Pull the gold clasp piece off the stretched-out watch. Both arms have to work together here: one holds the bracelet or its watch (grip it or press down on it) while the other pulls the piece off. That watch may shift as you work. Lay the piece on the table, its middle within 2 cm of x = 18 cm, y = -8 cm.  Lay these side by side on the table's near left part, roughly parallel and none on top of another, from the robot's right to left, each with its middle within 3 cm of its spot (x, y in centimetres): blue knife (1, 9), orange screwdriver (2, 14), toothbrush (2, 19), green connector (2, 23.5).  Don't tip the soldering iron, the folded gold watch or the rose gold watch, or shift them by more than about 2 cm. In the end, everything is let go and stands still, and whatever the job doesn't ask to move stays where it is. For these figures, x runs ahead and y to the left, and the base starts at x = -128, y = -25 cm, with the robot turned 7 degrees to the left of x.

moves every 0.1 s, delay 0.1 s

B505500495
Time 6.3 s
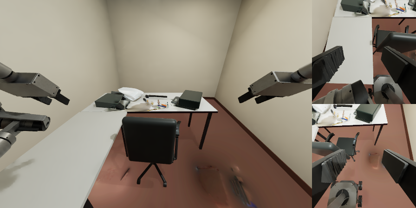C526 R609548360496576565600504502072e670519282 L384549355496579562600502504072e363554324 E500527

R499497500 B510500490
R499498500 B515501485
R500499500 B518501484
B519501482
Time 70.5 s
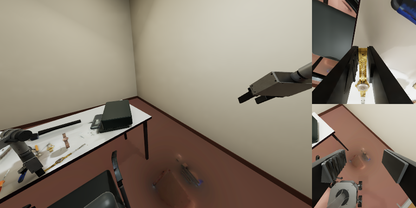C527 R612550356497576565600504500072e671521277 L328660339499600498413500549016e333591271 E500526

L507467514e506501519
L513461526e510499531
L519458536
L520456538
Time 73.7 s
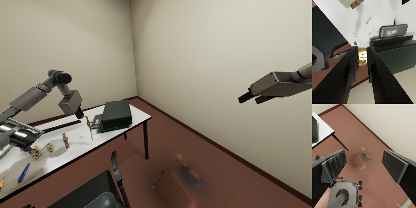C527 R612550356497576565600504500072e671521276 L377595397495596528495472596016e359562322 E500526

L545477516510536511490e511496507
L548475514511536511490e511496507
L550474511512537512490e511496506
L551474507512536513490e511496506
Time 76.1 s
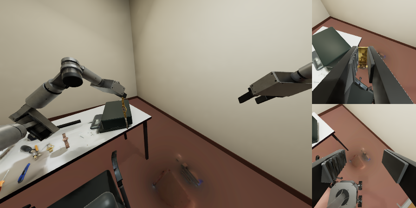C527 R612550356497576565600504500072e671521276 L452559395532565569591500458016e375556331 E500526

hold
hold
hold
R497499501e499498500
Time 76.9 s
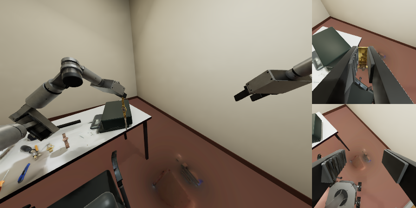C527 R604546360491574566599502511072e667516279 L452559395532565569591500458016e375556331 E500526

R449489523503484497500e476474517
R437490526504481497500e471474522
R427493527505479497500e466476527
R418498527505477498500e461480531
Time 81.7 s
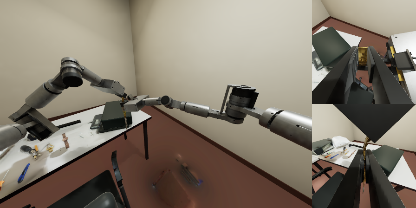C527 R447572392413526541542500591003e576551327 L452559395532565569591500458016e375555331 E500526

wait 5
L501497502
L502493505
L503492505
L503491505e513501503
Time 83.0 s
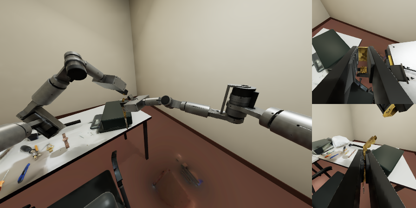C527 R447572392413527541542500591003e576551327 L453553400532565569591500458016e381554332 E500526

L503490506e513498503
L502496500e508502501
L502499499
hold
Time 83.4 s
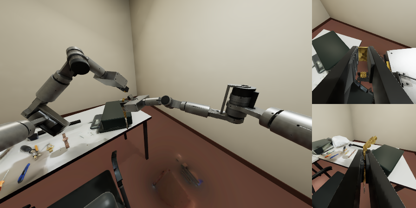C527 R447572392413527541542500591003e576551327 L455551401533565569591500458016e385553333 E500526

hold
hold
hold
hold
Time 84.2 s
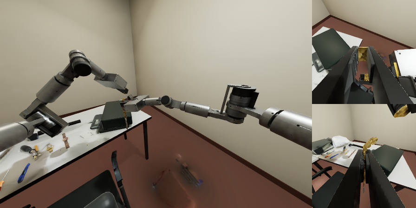C527 R447572392413527541542500591003e576551327 L449562407530571564592496461016e379556331 E500526

L429603530480486500490e463518486
L406616525479482499490e457518481
L383622516479477499490e456515477
L426570505488485500490e475507486
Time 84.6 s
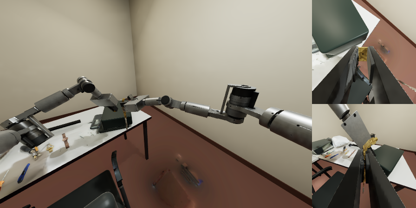C527 R447572392413527541542500591003e576551327 L418602417520585549598486484016e366562326 E500526

L416565496490484501490e475504484
L373584491489475500490e465503477
L408558488492483502490e477502484
L406544481495483504490e479499484
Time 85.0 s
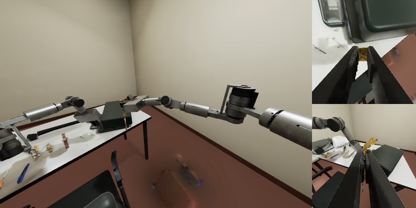C527 R446572392412527540542500591003e576551327 L372637414505593536598488517016e352564317 E500526

L368549473496476505490e473496479
L351543460497474508490e473494478
L373522461500478509490e479492481
L404509467500484508490e486493487
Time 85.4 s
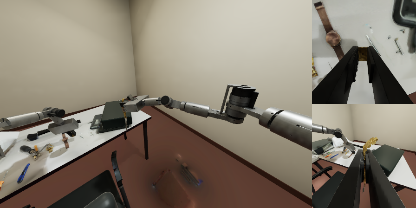C527 R446572392412527540542500591003e576551327 L319651403485593534587496548016e343562311 E500526

L443502480500491505490e493496493
L479500492500497502490e498498498
L496500498
hold
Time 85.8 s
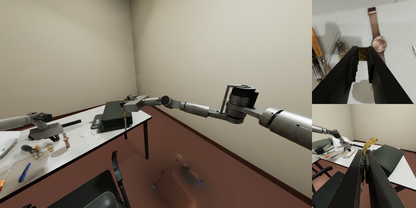C527 R447572392413527541542500591003e576551327 L305652397478592532583500555016e341561308 E500526

hold
hold
hold
hold
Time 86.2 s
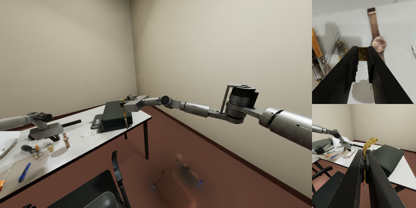C527 R447572392413527541542500591003e576551327 L305652397478592532583500555016e341561308 E500526

hold
hold
L501505501
L501512501
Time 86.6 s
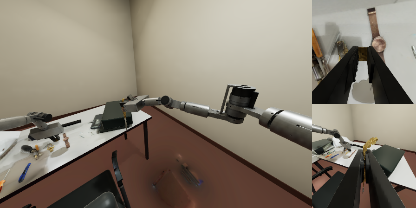C527 R447572392413527541542500591003e576551327 L305653397478592532583500555016e341562308 E500526

L501514501
L501508501
L501507501
L501508501
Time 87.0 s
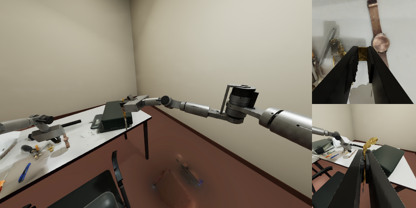C527 R447572392413527541542500591003e576551327 L305658397478592532583500555016e343565309 E500526

L501507500
L500504500
L500502500500501501514
L501500500500501501512
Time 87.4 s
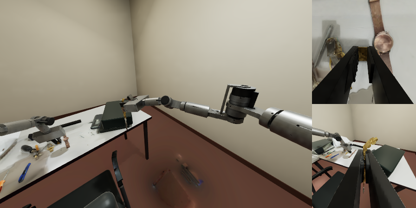C527 R447572392413527541542500591003e576551327 L305660398478592532584500555023e344566310 E500526

hold
hold
hold
hold
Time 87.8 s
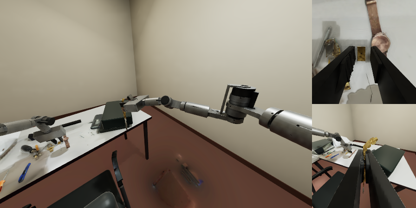C527 R447572392413527541542500591003e576551327 L306659398478592533584500555028e343564309 E500526

L500489500
L500478501
L501467501
L503461500
L508470499500500500528
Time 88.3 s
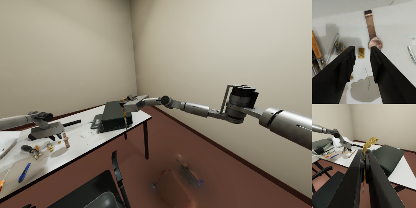C527 R447572392413527541542500591003e576551327 L306647398478592533584501554028e340559308 E500526

L513481498500500500528
L509492499500500500506
L501498499
hold
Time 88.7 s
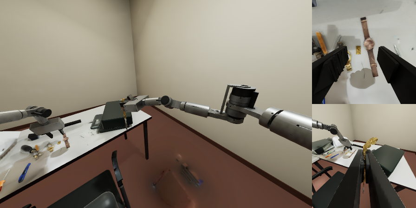C527 R447572392413527541542500591003e576551327 L310642398478592533584500554056e338553306 E500526

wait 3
L501498501e499499499
L506496501501501499500e497499496
L511493502503502499500e493499491
L515489502504502499500e491498488
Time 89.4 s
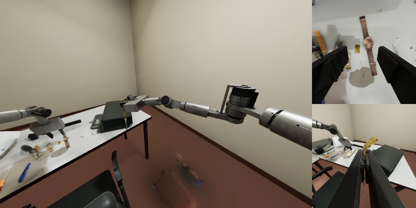C527 R447572392413527541542500591003e576551327 L312641398480592535584498554056e336553304 E500526

L521484502504503499500e491497486
L526477503505505499500e490495485
L531472504506507500500e490494483
L537468503507508501500e491492483
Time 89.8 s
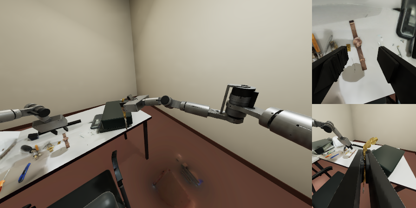C527 R447572392412527540542500591003e576551327 L324631400484589543588493547056e332551298 E500527

L543464501508509502500e491490483
L548463498508510502500e493489484
L553464495508512502500e495489486
L556466491507513503500e496489489
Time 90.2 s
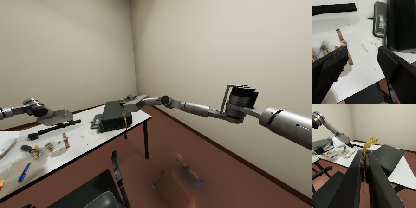C527 R447572392412527540542500591003e576551327 L345615400490582556594490532056e329547291 E500527

L557470487506512503500e498489491
L556475484506512503500e499490493
L551481482505512502500e499492494
L542486483504510501500e500493496
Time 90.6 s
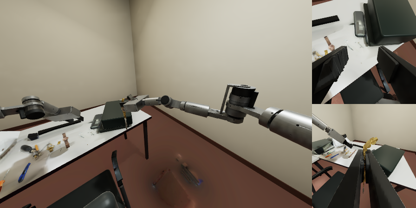C527 R447572392412527540542500591003e576551327 L369604394498576564599491514056e329542288 E500527

L531491486503507501500e500495498
L518496491501504501500e500497500
L506505494e499507502
L501501499e497513502
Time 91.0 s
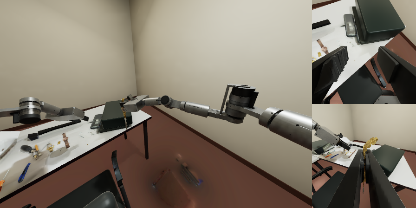C527 R447572392412527540542500591003e576551327 L377601390502575566599492507056e329538286 E500527

Le497513502
Le497513501
Le497513501
L501499500501501501500e500499500
L503496502501502503500e502497502
L506492504502504506500e504495507
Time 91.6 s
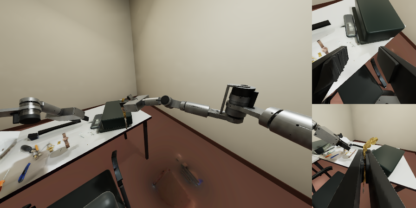C527 R447572392412527540542500591003e576551327 L378601390501574567600493506056e330537287 E500527

L512486507504506509500e507493509
L517483508505508511500e509492513
L526482508505510512500e511493516
L535483508506512512500e514495519
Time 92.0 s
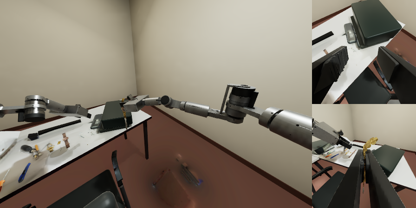C527 R447572392412527540542500591003e576551327 L383594393498570571600506497056e333535292 E500527

L544485506506514512500e515498522
L551487503506515511500e517502524
L559489499506516508500e518508526
L564493495506516506500e519515527
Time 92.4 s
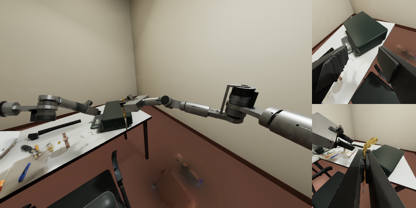C527 R447572392412527540542500591003e576551327 L405586395503562579594526477056e341536302 E500527

L566496490505516503500e520522527
L565498486504515500500e519528525
L561498483504513497500e519534523
L554499481502510494500e518539519
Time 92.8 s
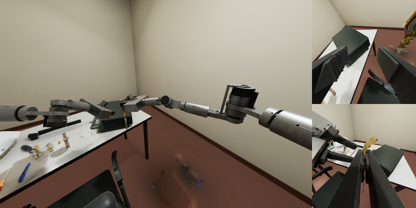C527 R447572392412527540542500591003e576551327 L432584391519555581586530460056e349546312 E500527

L545499481501508492500e516543514
L536499483500506491500e514546509
L525500486499503489500e512547503
L515501489498500488500e510546498
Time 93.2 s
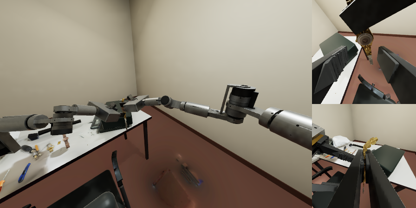C527 R447572392412527540542500591003e576551327 L448583384532551580586520452056e355563317 E500526

L505502493497498489500e509544495
L499503496496497490500e507540492
L494505497496497491500e505534490
L492505499497496493500e503528490
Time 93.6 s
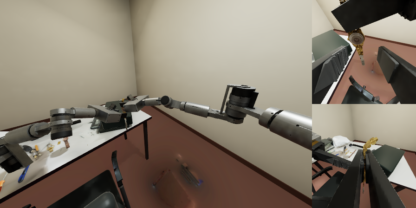C527 R447572392412527540542500591003e576551327 L448583381537550578589506454056e358578315 E500526

L491505500497496495500e503520492
L495503500498498496500e501513494
L497502500e499506496
L498501500
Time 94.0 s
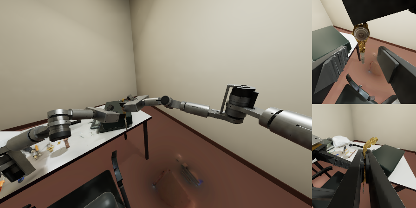C527 R447572392412527540542500591003e576551327 L446585381537550578590500457056e359585313 E500526

L498500500
L498500500
L498500500
hold
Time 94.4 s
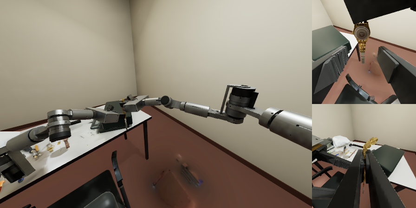C527 R447572392412527540542500591003e576551327 L446585381537550578591500457056e359585313 E500526

hold
hold
L503500508e504499503
L511500525e512497509
L516499536e519496514
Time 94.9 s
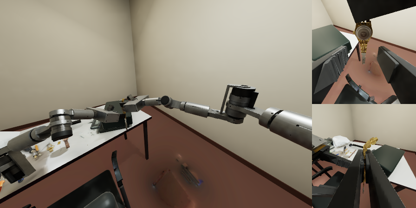C527 R446572392412527540542500591003e576551327 L447586386536550578591500458056e361585314 E500526

L514498530e517496512
L507499513e508498506
L502499502
hold
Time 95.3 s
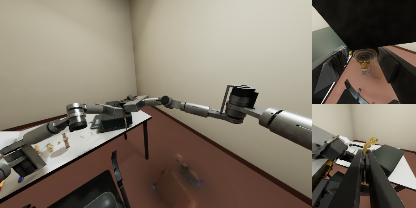C527 R447572392412527540542500591003e576551327 L451586394536551578591500458056e365584317 E500526

hold
hold
L500499500500500500460
L500499500500500500460
L500500500500500500463
